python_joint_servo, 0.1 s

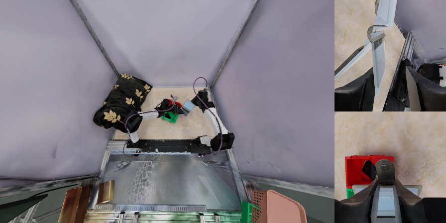R joints 9 70 65 -34 7 43, 353 -243 244, 78 2 -63, -37 -79 -48, 20. L joints -47 105 64 24 32 -45, 262 -137 190, 16 -96 -24, -54 -29 79, 40. Camera -165 -26 972, 49 3 -87, 0 -100 -4
right.servo_j([0.159, 1.220, 1.138, -0.588, 0.117, 0.753])
right.gripper.move(0.020)
left.servo_j([-0.818, 1.828, 1.116, 0.424, 0.566, -0.784])
left.gripper.move(0.040)

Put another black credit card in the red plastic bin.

right.servo_j([0.114, 1.306, 1.224, -0.677, -0.020, 0.710])
right.gripper.move(0.000)
left.servo_j([-0.834, 1.772, 1.164, 0.279, 0.509, -0.879])
left.gripper.move(0.041)
